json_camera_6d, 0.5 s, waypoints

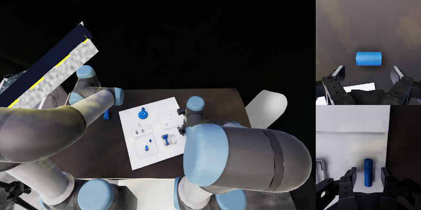R 171 158 987, 1 57 82, 94 -28 18, 41. L -327 14 1013, 1 57 82, -15 -81 57, 75. Camera 934, -1 -57 -82
{"right": {"position": [0.171, 0.158, 0.987], "rotation": [-0.330, -0.770, 0.546, 0.944, -0.277, 0.179], "gripper": 0.041}, "left": {"position": [-0.327, 0.014, 1.013], "rotation": [-0.989, 0.127, -0.078, -0.149, -0.811, 0.566], "gripper": 0.075}}

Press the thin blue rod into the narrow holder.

{"right": {"position": [0.170, 0.159, 0.988], "rotation": [-0.329, -0.769, 0.548, 0.944, -0.274, 0.182], "gripper": 0.037}, "left": {"position": [-0.327, 0.013, 1.013], "rotation": [-0.989, 0.127, -0.078, -0.149, -0.810, 0.566], "gripper": 0.075}}
